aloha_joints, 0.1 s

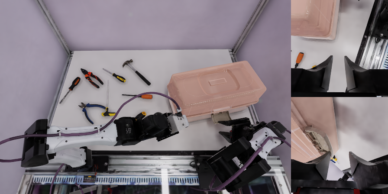R joints -60 58 28 -53 -40 21, 160 -342 84, 61 24 -76, -75 -12 -65, 49. L joints -77 81 57 -13 -9 5, 124 -75 180, 36 -73 -58, -93 -31 -20, 31. Camera -126 11 858, 51 2 -86, 1 -100 -2
[-1.337, 1.409, 0.994, -0.224, -0.163, 0.079, 0.33, -1.047, 1.005, 0.480, -0.930, -0.699, 0.360, 0.53]

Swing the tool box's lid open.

[-1.348, 1.415, 1.032, -0.242, -0.154, 0.095, 0.33, -1.072, 0.990, 0.531, -0.957, -0.681, 0.283, 0.55]
